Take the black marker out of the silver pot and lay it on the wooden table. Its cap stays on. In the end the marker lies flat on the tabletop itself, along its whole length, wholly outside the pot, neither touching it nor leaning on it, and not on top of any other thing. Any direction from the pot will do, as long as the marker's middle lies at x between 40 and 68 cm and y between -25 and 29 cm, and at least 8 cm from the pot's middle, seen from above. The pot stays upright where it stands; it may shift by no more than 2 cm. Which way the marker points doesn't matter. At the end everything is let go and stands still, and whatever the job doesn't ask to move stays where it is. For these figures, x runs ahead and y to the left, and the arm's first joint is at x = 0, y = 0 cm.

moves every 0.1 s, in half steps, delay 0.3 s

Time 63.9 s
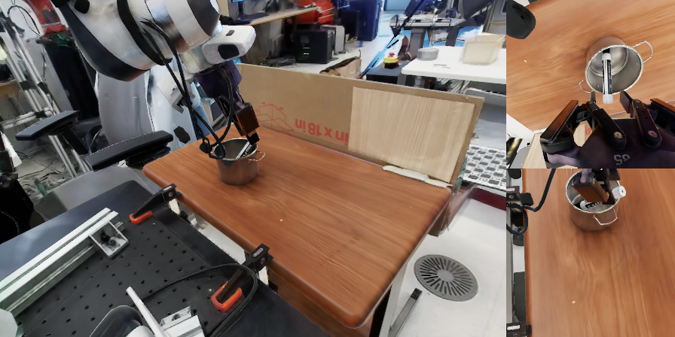C532 R492567385527595515456499590047e436422314

R512508508
R506506505
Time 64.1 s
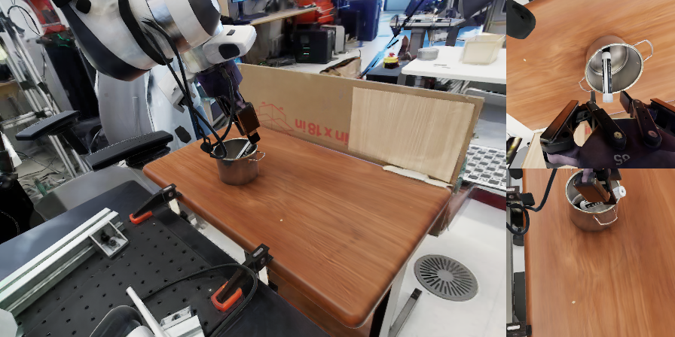C532 R493567386528595515456499590047e437422315

hold
hold
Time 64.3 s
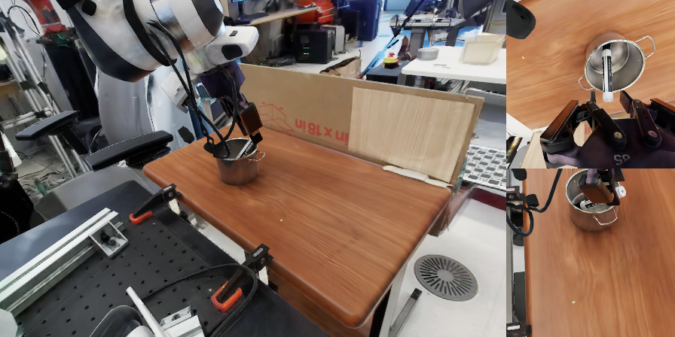C532 R494568387528595514456500590047e437423316

R498496496
R498496496
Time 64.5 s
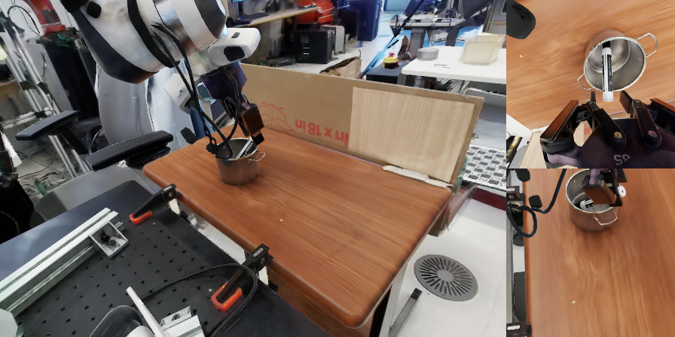C532 R494569387528595514456500590047e438424317

R498496496
R497496497
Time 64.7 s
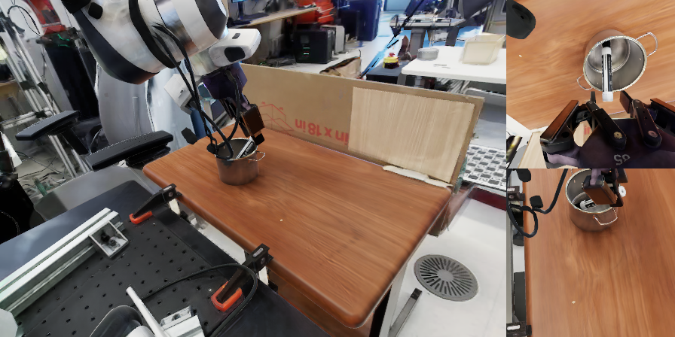C532 R495569387528595514456500590047e438424317

R497496497
R497496497
R497496497
R497496497
R497496497
R497496497
R497496497
R497498497
R497498497
R497500497
hold
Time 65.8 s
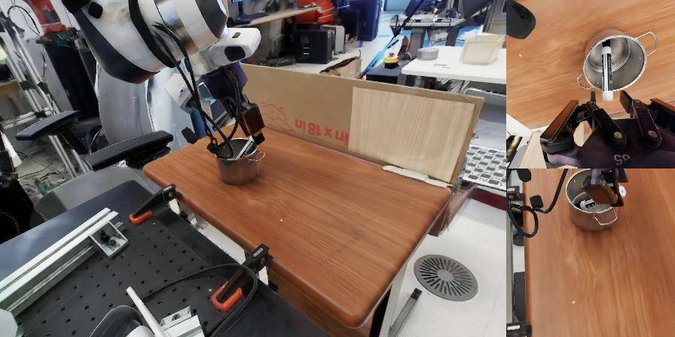C532 R495568387529595514456500590047e438424317

hold
hold
